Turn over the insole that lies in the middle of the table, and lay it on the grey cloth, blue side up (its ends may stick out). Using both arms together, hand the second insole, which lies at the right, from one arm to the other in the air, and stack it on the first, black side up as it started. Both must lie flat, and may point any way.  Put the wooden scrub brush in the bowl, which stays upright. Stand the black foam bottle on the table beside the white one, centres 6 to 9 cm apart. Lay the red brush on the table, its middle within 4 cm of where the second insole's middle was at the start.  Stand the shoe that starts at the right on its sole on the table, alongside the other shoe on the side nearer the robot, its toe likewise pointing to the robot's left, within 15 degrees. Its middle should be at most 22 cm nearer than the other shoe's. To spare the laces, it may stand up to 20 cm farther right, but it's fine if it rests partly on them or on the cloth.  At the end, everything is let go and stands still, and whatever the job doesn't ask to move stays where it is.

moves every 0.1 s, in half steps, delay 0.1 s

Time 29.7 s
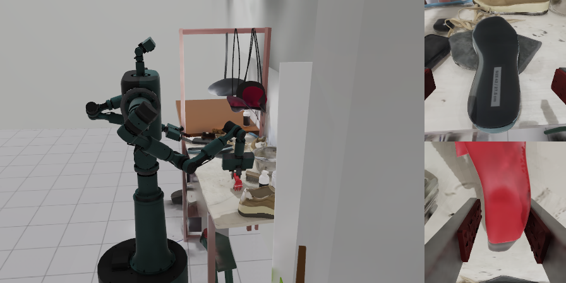C520 R530709685496593536401501488028e471665626 L468692784590542512513500401086e336645758

hold
R498482498 L512500489500506500500
R499464496 L521500477500510502500
R487460464 L547498450501520504500
R475460434 L568498428501528504500
R466480409502502500490 L577496420501532504500
R460496390 L582494414503534504500
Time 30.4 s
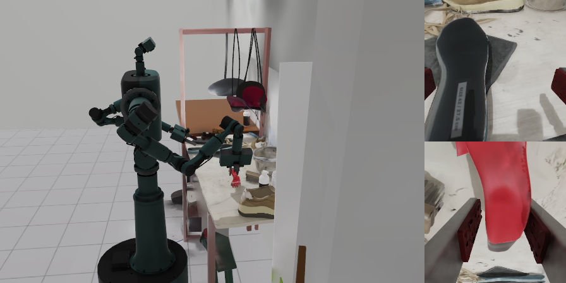C520 R525700673496593537401501488028e468668621 L482692770588546494492501400086e346660770

R455502383500504502490 L584494413503534504500
R455502385 L584492413501534504500
R462510404 L586492415501534504500
R472516424 L586492415503534504500
R485530460 L584492414503532504500
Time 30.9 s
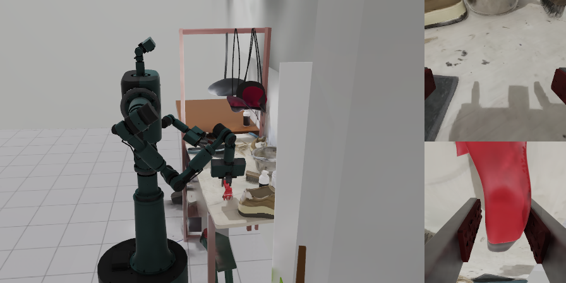C520 R515701645496593537401500489028e460677610 L504692745579552467461501408086e381682785

R495544489e471512494 L584492414503532504500
R498534500e478508501 L580494414504524503500
R498520500 L577496409506518501500
R500510500 L570502402508510499500
L567504404511502495500
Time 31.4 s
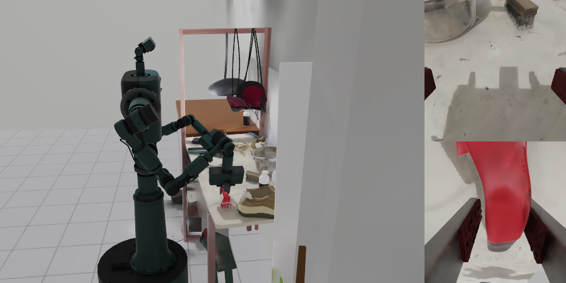C520 R514708644496593537401500489027e455680607 L524693720569557455442505418086e414686782

L560510399513492494494
L556512399513484492494
L548514401515480490494
L543514405516478488495
L527510431511484491500
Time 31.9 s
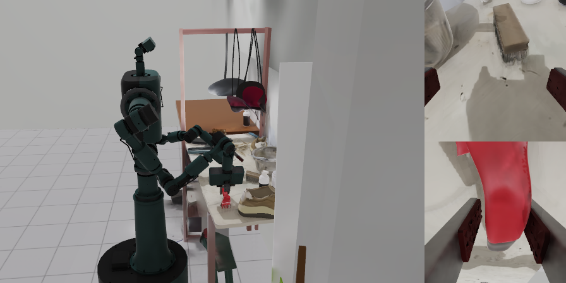C520 R514709644496593537401500489027e455680607 L538698694578557474456521412077e424681756

L516504458507490495500e498474437
L509500481502496498500e495484463
L501500494
hold
hold
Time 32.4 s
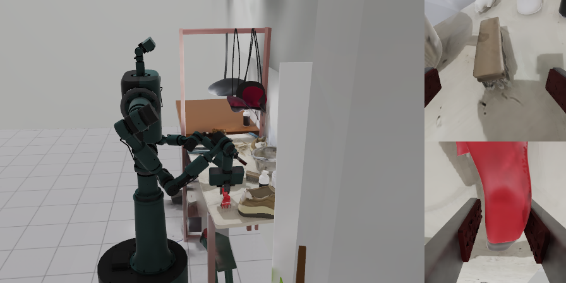C520 R514709644496593537401500489027e455680607 L540698688580555479460524411077e424677744

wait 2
R500500500500502500524 L510506501500498498500
R500498500500502500524 L518512500
R500500500500500500516 L531518498499500496500
L541524497499500494500
R501486494 L539522497
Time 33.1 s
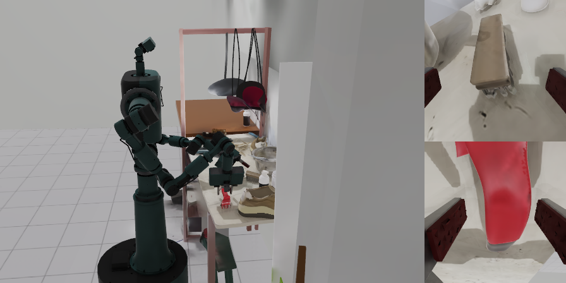C520 R514709644496593537401500489050e456679607 L546703688582553479462524411077e428676745

R501472490 L535518495
R502452482 L527514494
R503436474 L523510495
R505448480 L513504496500500500460
R504464488 L504498499500500500460
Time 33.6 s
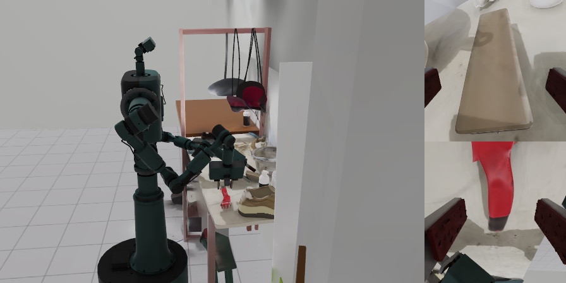C520 R515697639496593537401500490050e460678608 L553707687582553479462525411061e434674745

R501482494 L500500500498500500460
R500496498 L500500500500500500460
L500500500500500500467
L500500500500500500468
L500500500500500500468
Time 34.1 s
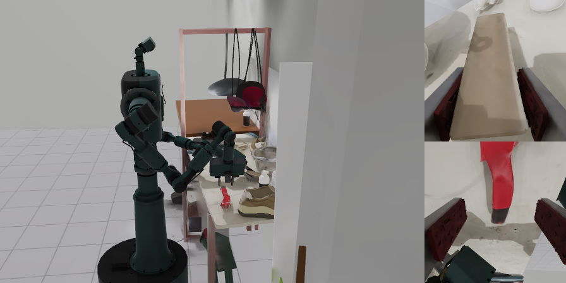C520 R515695638497593537401500490050e463677608 L553706686582552479462525411033e432675746

hold
L485490504
L473480508
L438470514492506499490
L408462524488512500490
L393464530487512504490
L387464529487514506490
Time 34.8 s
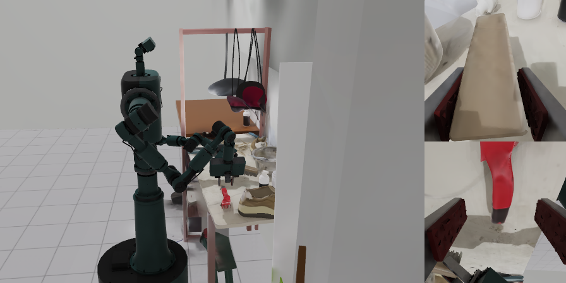C520 R515695638497593537401500490050e463677608 L535696692581550470456518412033e419680751

L407454548487510508490
L430442567485504510490e441510518
L471432583485494510490e471498488
L502432591486486512490
R507490495495492493500 L548440577493472521490
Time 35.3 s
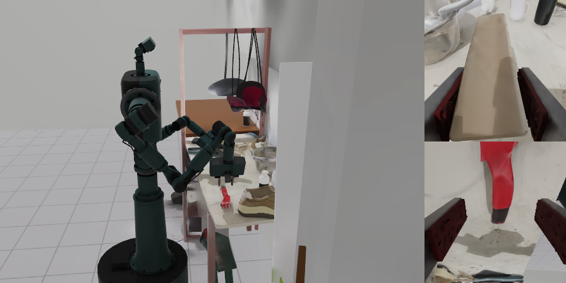C520 R515695638497593537401500490050e464676608 L520681711576554463455503411033e411682754

R513480490490482487500 L584452564496460530490
R527466481481470479500 L605458544497456534490
R518476486486480486500e530488484 L564476517500474518490e585448451
R520472487486478484500 L567476509502474518490
R531462478477464475500 L600484524503458535490
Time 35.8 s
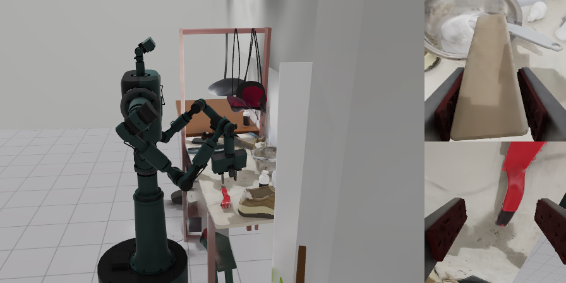C520 R519688634503597524406511468050e471673604 L541676723566574489488495401033e438665739

R538458475474460470500 L616466522501454534490
R536466473474460470500 L614472521501454534490
R536472473471460472500 L614472523501456534490e657326551
R536478473471460472500 L588496520503468525490e622352567
R538482475474460470500 L568516521504478515490e589352560
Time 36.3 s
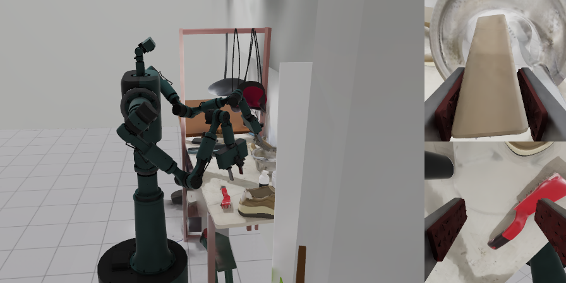C520 R529679628525597504432521430050e479669593 L569673726540591511529499404033e470632739

R538490473474460470500 L537544513501490506490
R536496473474460470500 L521552509500496500490
R536504473473460472500 L510568503e516466518
R536510473471460472500 L507562505
R536514473472460470495 L506548503
